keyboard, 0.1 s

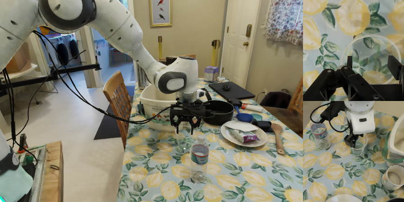R 126 493 678, 0 100 0, -98 0 19, 57. Camera 600, -3 43 90, 100 6 0

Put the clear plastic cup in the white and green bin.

> f3
